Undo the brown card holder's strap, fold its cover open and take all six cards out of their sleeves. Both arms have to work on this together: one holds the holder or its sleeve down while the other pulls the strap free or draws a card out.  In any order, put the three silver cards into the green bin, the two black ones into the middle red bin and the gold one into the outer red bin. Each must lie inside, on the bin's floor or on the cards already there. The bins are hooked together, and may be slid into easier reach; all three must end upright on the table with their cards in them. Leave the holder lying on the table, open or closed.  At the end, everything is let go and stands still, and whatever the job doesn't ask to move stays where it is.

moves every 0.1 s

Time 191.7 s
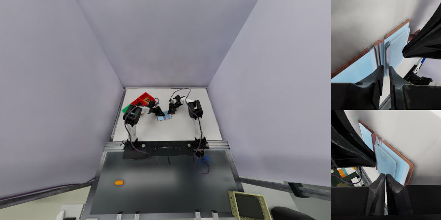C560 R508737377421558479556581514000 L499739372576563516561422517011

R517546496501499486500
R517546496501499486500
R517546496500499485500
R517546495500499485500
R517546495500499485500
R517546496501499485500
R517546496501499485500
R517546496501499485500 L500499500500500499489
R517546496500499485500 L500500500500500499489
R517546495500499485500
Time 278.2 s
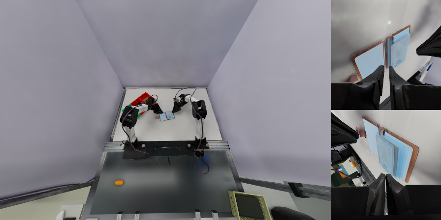C560 R520730377423561481560579511000 L495732376567571522569429516011

R497500497500499506500 L523500493498503492500
R497500497499499506500 L519499493499503493500
R498500497499500505500 L520500491498503493500
R499500498499500504500 L519500490498504494500
L517499491498504494500
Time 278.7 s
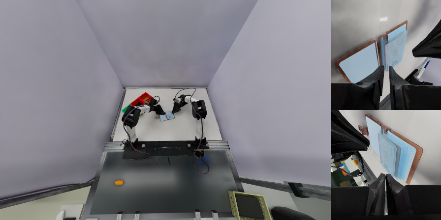C560 R520731376420557479556582511000 L501733374570568519566427516011

R500498502 L515499493499503494500
L513499493499503495500
L513500493498503495500
L513499493498503495500
L511498494499503495500
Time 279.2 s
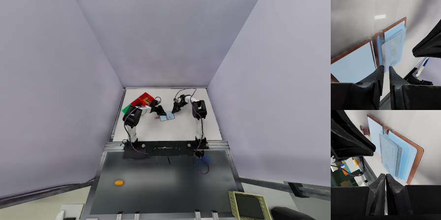C560 R520730376420556480555583511000 L504735372572567517565426516011

L508497496499503496500
L507496497500503496500
L506496497500502497500
L506496497500502497500
L505496497500502497500
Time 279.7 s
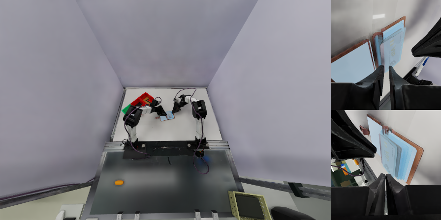C560 R520730376420556480555583511000 L505735371573566517564425516011

L504496498500502497500
L503497499
L502499499
hold
hold
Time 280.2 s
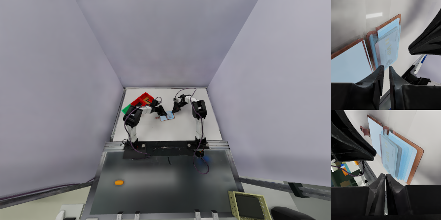C560 R519730376420556480555583512000 L506733371575564516563423515011

hold
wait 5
R500497501499499504540 L495502500498499505500
R500494502498498507540 L491503501497498510500
R499492502497497510537 L488504501497497513500
R499491500497498510507 L489502504499497512500
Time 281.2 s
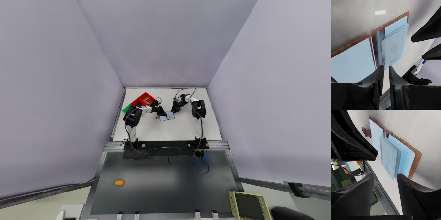C560 R520730378418553479552585512042 L505735370571569514566428519011

R500493497497498510500 L492500505501498509500
R502495496497499510500 L494498505502499506500
R503498498498499511500 L496495507503500504500
R504499499498499511500 L498494508504500503500
R502497499499499509500 L498493509504500503500
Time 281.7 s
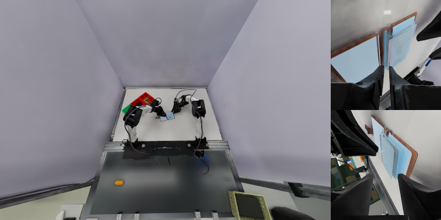C560 R521731378414546477545589509044 L503736369568573513570431521011

R499494498499499507500 L499494507503500502500
R497492498500499505500 L498496504
R497492498500500505500 L498498501
R497493498500500504500 L499498501
R498495498499500503500 L500498501
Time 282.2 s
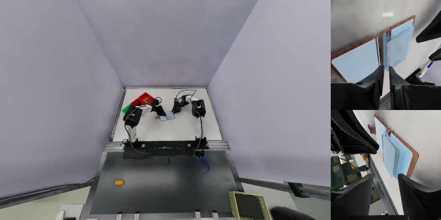C560 R521730378413543476542590510044 L503736370566574514571433519011

R498496498 L500497501
R499498498 L501497501
R500499498 L501497501
L501497501
L501497501
L501497501
L501497501
L501497501
L501497501
L501498501
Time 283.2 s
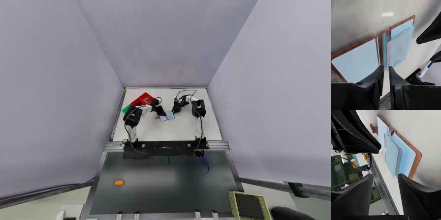C560 R521730378412541476540591509044 L503736370566574514571433519011

L501498501
L501498501
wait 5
L502502500
L503505500500500500500
L504507501499500501500
L504510501
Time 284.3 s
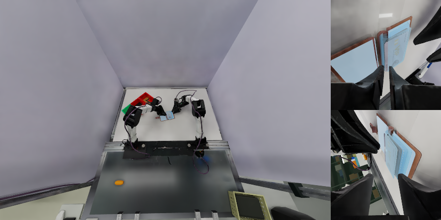C560 R521730378412541476540591508044 L503734371567573515571432518011

L505513500497501502500
L504518498496501502500
L502520497495501503500
L500521495495500503500
L499519494495500503500
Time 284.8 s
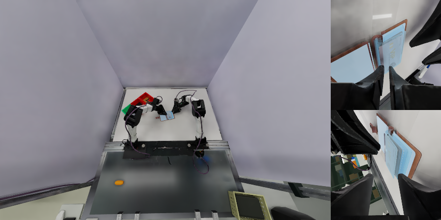C560 R521730378412541476540591508044 L505734373567572516570431517011

L499517494495500503500
L499517494495500503500
L498517495495500503500
L498516495496500502500
L498511496497500502500
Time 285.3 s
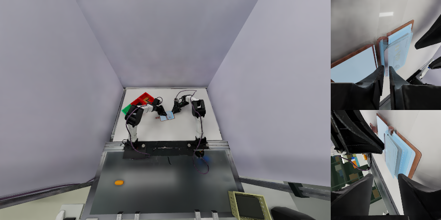C560 R521730378412541476540591508044 L505738372566574513572433519011

L499505497
L499502498
L499501498
L498501498
L498501499
hold
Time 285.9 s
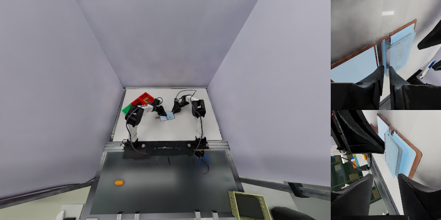C560 R521730378412541476541591509044 L505738371566574512572433519011

hold
L500501500
L502501500
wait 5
L501500501
L502500502
L502500502
L502500502
L502499502
L502499502
L501499502
L501499502
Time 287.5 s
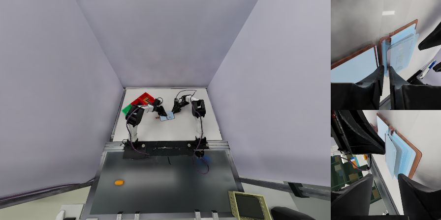C560 R521730378412541476541591509044 L506739371565575512572434519011

L501499501
L501499501
L500499501
hold
L501499501
L502499501501501499500
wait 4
L501500500500501499495
L501500501500501499495
L500500500500500500495
hold
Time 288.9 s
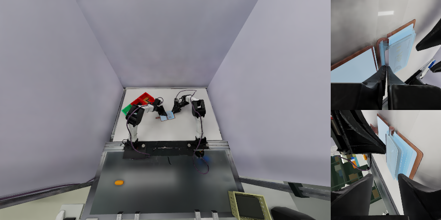C560 R521730378412541476541591509044 L507738372566574512572433519002

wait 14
L499498499
L499495499
L499495499
L499495499
L499495499501500496500
L499495499502500491500
L500496499503500487500
L502495499503501483500
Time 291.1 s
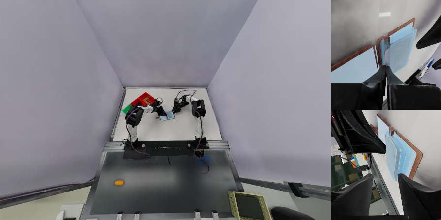C560 R521730378412541476541591509044 L506739371570570515568429517002

L503495500503502481500
L504494501503502481500
L505493501504502480500
L506493502504502479500
L507492503503503483500
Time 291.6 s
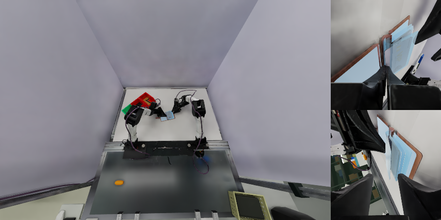C560 R521730378412541476541591509044 L505739370580557518555418515002

L507492503502503487500
L506492503502503491500
L504494502501503493500
L503496501501502494500
L503496501500502494500
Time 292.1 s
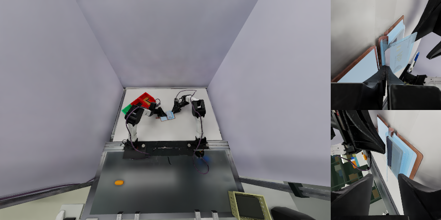C560 R521730378412542476541591509044 L506738371584552518550414513002

L503497501500502495500
L502497501500502497500
L501497501
L501497501
L501498501
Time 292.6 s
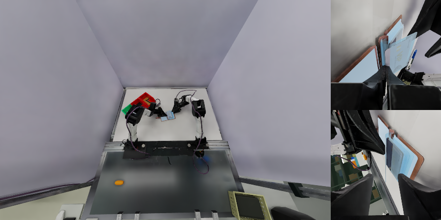C560 R521730378412542476541591509044 L507738371586549516547413513002

L501498502
L501498502
L501498502
L501498502
L501499502
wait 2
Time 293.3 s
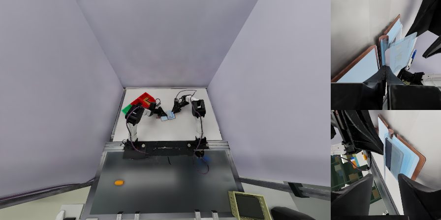C560 R521730378412542476541591509044 L507737371586548517547412512002

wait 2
R500497498
R501494495
R497494494
R494493495
R489496497
R485499498
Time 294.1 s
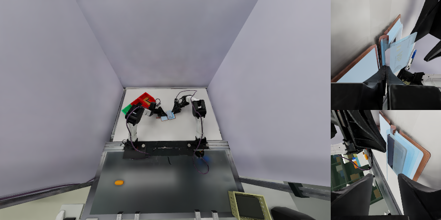C560 R521729376412542476541591507044 L507737371586548517547413512002

R484503498
R485504500
R490505503503499501500
R494507504503500501500
R498513503504499499500
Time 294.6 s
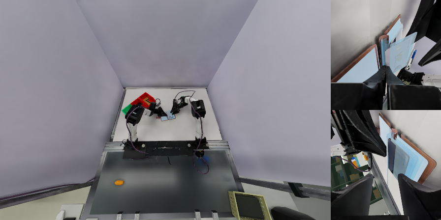C560 R518730375413542476541591508044 L507737371586548516547413513001

R500520502504499496500
R502524501504498494500
R503526501503498493500
R504528501503498493500
R504528501504498493500
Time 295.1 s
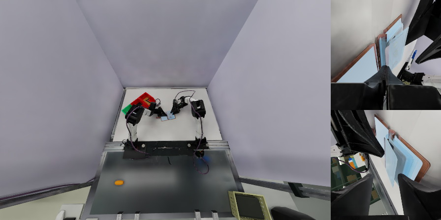C560 R518732375414544476543590509044 L507737371586549516547413513000

R504529501504498493500
R505532501504497492500
R505534501504497491500
R506537501504497491500
R507539501505497490500
R507539501505497490500
R507539500505497490500
R507539500504497490500
R507538500504497490500
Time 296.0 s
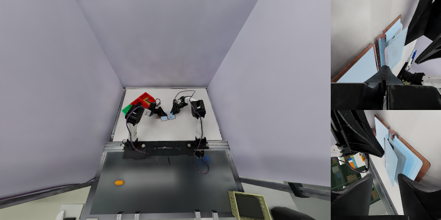C560 R518732375414544476543590509044 L507737371586549517547413513000

R507538500504497490500
R507539500504497490500
R507538500504497490500
R507538500504497490500
R505528500503498493500
R503517501501498497500
R501507501500499501500
R499497502499500504500
R499498502499500504500
R499498501499499504500
R495497501500499504500
R493496501500499504500
R489496501500500504500
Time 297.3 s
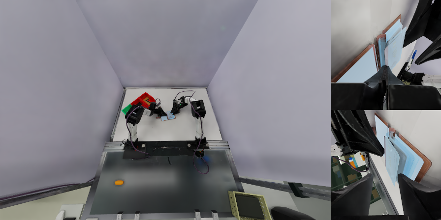C560 R518732375414544475543590509044 L507737371586549517547413512000

R488497502500500504500
R488500502501500504500 L497498499500500500511
R488502500501500504500 L496495499500500500511
R493509500501499501500 L495495498499499505510
R497516500502499498500 L494495498498498510500
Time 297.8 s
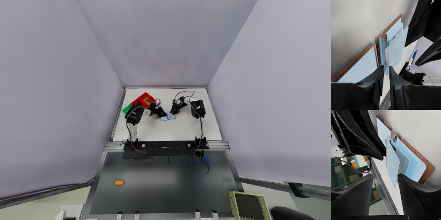C560 R517732375413543476542590508044 L506738371585550516549414513011

R500522501504498495500 L494494499498497510500
R501526501504498494500 L496489502501498507500
R502530501505498492500 L498488503502498503500
R502529501505498492500 L499490502
R503532500505497491500 L500490502
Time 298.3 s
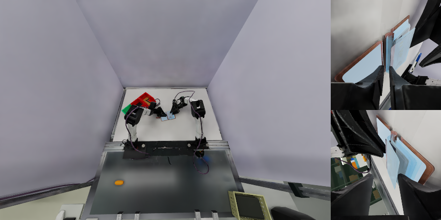C560 R517732375413543476542590508044 L505739371581556517554417516011

R504534500505497491500 L500490501
R505537500505497490500 L501490501
R506540500505497489500 L501492501
R506542500506497488500 L501496501
R506542500506497488500
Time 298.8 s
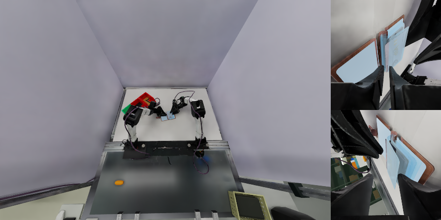C560 R517732375413543476542590508044 L505736371581556519554417515011

R506542500506497488500
R506542500506497488500
R506541500506497488500
R506542500506497488500
R506541500506497488500
R506542500506497488500
R506542500506497488500
R506541500506497488500 L502503500499501500500
R506541500506497488500 L505505501
R506542500506497488500 L505507501
R506541500506497488500 L506511499498502501500
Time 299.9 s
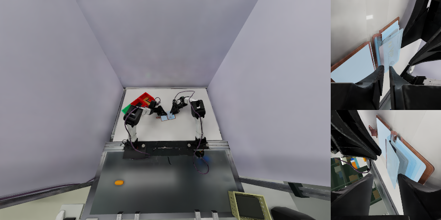C560 R517732375413543476542590508044 L506734373581555519554417513011

R506541500506497488500 L505516498497502502500
R506541500506497488500 L505515499497502502500
R506542500506497488500 L503514498497501502500
R506542500506497488500 L500512497497501501500
R506541500506497488500 L499511496
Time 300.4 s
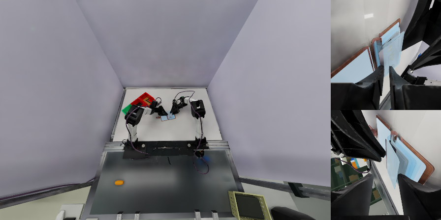C560 R517732375413543476542590508044 L508736373581556517554417513011

R506541500506497488500 L498511497
R506541499506497488500 L498511497
R506542500506497488500 L498511497
R506542500505497488500 L499509497
R506542500505497488500 L499505498
R506541500505497488500
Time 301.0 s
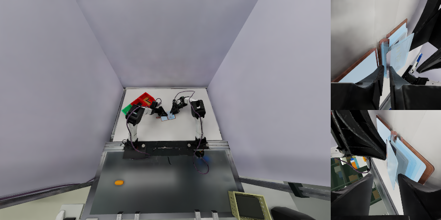C560 R517732375413543476542590508043 L508739372581557516555418515011

R506541500505497488500
R506541500505497488500
R506541500505497488500
R506541500505497488500
R506541500505497488500
R506541500505497488500
R506541500505497488500
R506541500505497488500
R506541500505497488500
R506541500505497488500 L501499499
R506541500505497488500 L502499500
R506541500505497488500
R506541500505497488500
R506541500505497488500
R506541500505497488500
R506541500505497488500
R506541500505497488500
R506541500505497488500
R506541500505497488500
R506541500505497488500 L501500500500500500495
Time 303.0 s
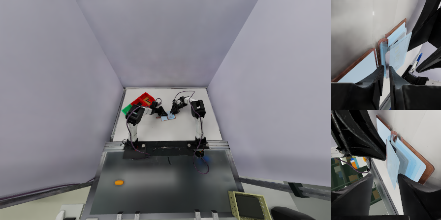C560 R517732375413543476542590508043 L508738372581557516555418514010

R506541500505497488500 L500500500500500500495
R506541500505497488500 L500501500500500500494
R506541500505497488500
R506541500505497488500
R506541500505497488500
R506541500505497488500
R506541500505497488500
R506541500505497488500
R506541500505497488500
R506541500505497488500
R506541500505497488500
R506541500505497488500
R506541500505497488500
R506541500505497488500
R506541500505497488500 L498501499
R506541500505497488500 L496501499
R506541500505497488500 L495501499
R506541500505497488500 L493501498
R506542500505497488500 L493502496
R506541500505497488500 L492502495
R506541500505497488500 L490502495
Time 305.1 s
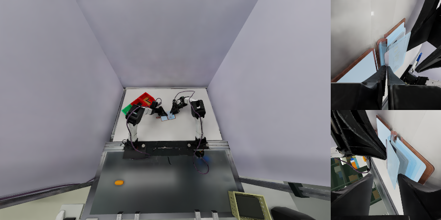C560 R517732375413543476542590508043 L508738372581556516554417514003

R506541500505497488500 L487502494
R506541500505497488500 L485502493
R506541500505497488500 L484502493
R506541500505497488500 L482502493
R506541500505497488500 L481502493
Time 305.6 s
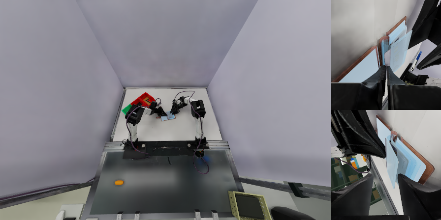C560 R517732375413543476542590508043 L507738372582555515553416513003

R506541500505497488500 L483502493
R506541500505497488500 L484502493499499503498
R506541500505497488500 L487501494499499503498
R506541500505497488500 L489501495499499503498
R506541500505497488500 L490500496
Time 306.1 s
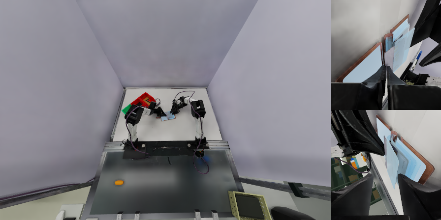C560 R517732375413543476542590508043 L505739371582555515553416513003

R506541500505497488500 L490500495
R506541500505497488500 L491500496
R506541500505497488500 L495500497
R506542500505497488500 L498500499
R506541500505497488500
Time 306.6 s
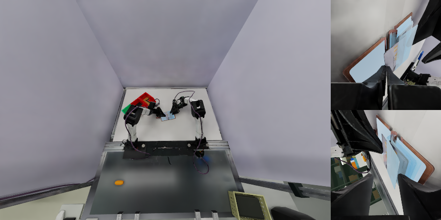C560 R517732375413543476542590508043 L502739370581557516555418514003

R506542500505497488500
R506541500505497488500
R506541500505497488500 L500500500500500500512
R506541500505497488500 L500500500500500500512
R506542500505497488500 L501499500500500500510
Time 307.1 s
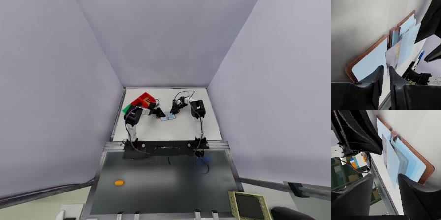C560 R517732375413543476542590508043 L502739369581558514556418515012

R506541500505497488500 L502498503
R506541500505497488500 L502498503
R506541500505497488500 L502498504
R506541500505497488500 L502498503
R506541500505497488500 L505499504501500499500
R506541500505497488500 L507500505502501499500
R506541500505497488500 L508500505
R506541500505497488500 L508500505
R506541500505497488500 L507500506
R506541500505497488500 L506500506
R506541500505497488500 L506500506
R506541500505497488500 L506500506
R506541500505497488500 L505500505
R506541500505497488500 L504502502
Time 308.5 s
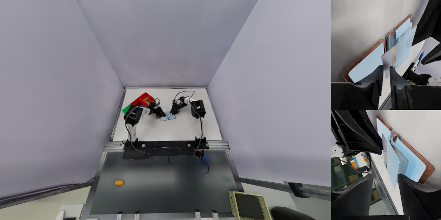C560 R517732375413543476542590508043 L503739371581557516555418513013

R506541500505497488500 L502502500
R506541500505497488500
R506541500505497488500
R506541500505497488500
R506541500505497488500
R506541500505497488500 L500500499499500500495
R506541500505497488500 L500500499499500500495
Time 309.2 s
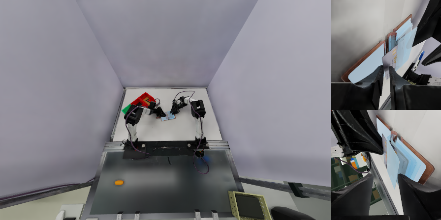C560 R517732375413543476542590508043 L503739371581557515555418513010

R506541500505497488500 L500500499499500500493
R506542500505497488500 L500500499499500500495
R506542500505497488500 L500500499499500500495
R506541500505497488500 L500501499500500500495
R506541500505497488500 L500501499500501500504
R506541500505497488500
R506541500505497488500 L496500498
R506541500505497488500 L492501497
R506541500505497488500 L484500495
R506541500505497488500 L478500491
R506541500505497488500 L472500489
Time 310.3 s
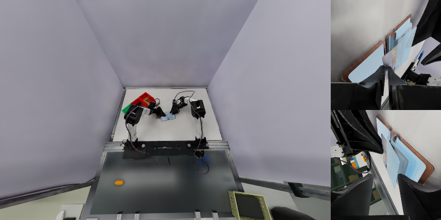C560 R517732375413543476542590508043 L502739371582556515554417513006

R506541500505497488500 L468500487
R506541500505497488500 L470499489
R506541500505497488500 L479499490500500502504
R507541500505497488500 L487499491
R507541500505497488500 L490490491
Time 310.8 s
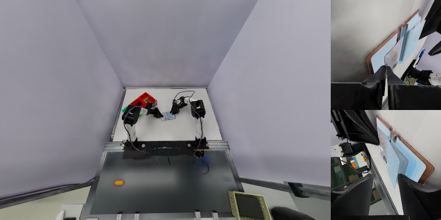C560 R517732375413543476542590508043 L495740369581557514555418514004

R506541500505497488500 L489478493501501500504
R506541500505497488500 L490478494
R506541500505497488500 L491481496
R507541500505497488500 L493488496
R507541500505497488500 L495493495
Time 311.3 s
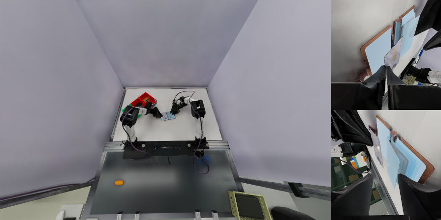C560 R517732375413543476542590508043 L494736368581557514555418514004

R506541500505497488500 L495493496
R506541500505497488500 L495493497
R506541500505497488500 L496493497
R507541500505497488500 L497494497
R507542500505497488500 L499498496
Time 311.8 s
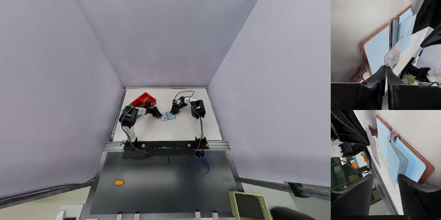C560 R517732375413543476542590508043 L493734368581556515555417512003

R506542500505497488500 L500501497
R506541500505497488500 L500502498
R507541500505497488500
R507541500505497488500
R506541500505497488500
R504530500504498492500 L497486501
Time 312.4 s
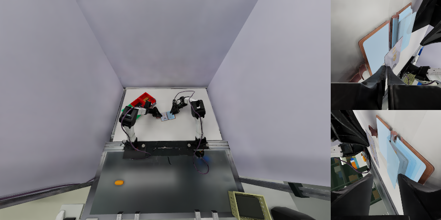C560 R517732375413543476542590508043 L493734368582556514555417513003

R501519500503498496500 L494469502500500501500
R499509500501499499500 L488465506508502504500
R496498501500499503500 L486463513517505507500
R496500501 L483473517522507510500
R497500502 L479485517523508513500
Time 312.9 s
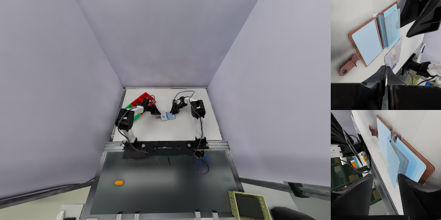C560 R517732375413543476542590508044 L489723369580557517558419500003

R495493501501499501500 L475491518523507516500
R494486501502499499500 L472491519524507517500
R487479499 L471488521525508518500
R481471498502499497500 L470486522526509519500
R471469496503499497500 L468487521525510520500
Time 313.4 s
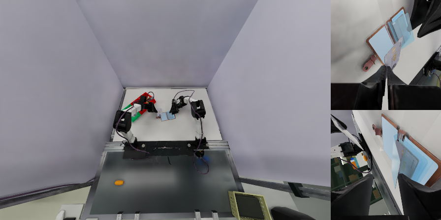C560 R514728373414544475543590508044 L480720373573564525568432474003

R464472495503500496500 L467488519524510520500
R461483496503501496500 L465488518522511521500
R460493498503501495500 L464487517522511522500
R462507498503502496500 L463486517521512523500
R464517499503502496500 L462486515521512523500
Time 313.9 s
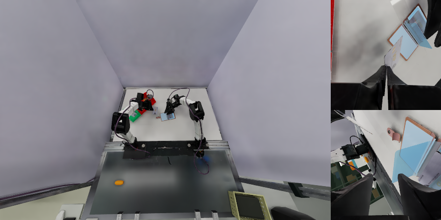C560 R501723369417549474548587510044 L468716378563571531574456449003

R469525500503503497500 L461486514519513524500
R472530503503503499500 L460486513517513524500
R479533505503503500500 L460486513516514525500
R484536507502502500500 L460486511516514525500
R489532506 L459487509514515525500
